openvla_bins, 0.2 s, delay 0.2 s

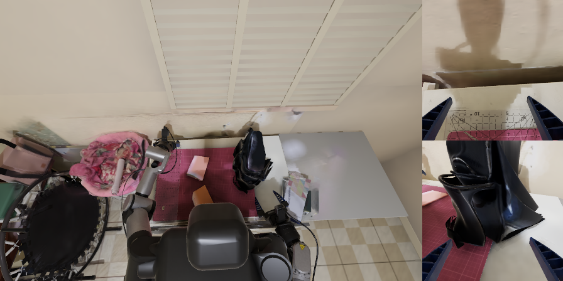R 292 301 978, -31 -67 68, 95 -29 14, 102. L -281 10 1222, -2 -25 97, 100 -1 1, 102. Camera 1115, 1 -49 -87

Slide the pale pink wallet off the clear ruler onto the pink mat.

128 128 128 128 128 128 255 128 128 127 128 128 128 255
